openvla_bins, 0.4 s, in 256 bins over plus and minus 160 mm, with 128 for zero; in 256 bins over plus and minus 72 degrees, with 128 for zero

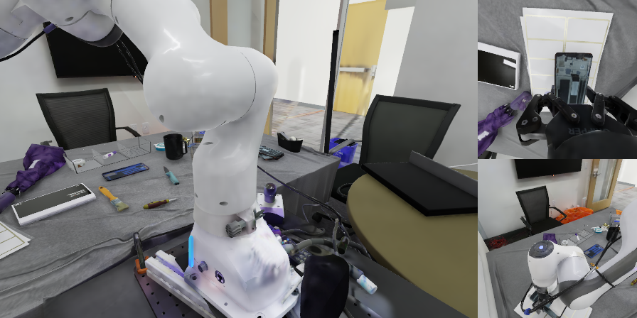R -731 154 563, -2 92 40, -48 34 -81, 76. Camera 433, 0 -92 -38

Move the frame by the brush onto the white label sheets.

116 161 131 128 126 127 164
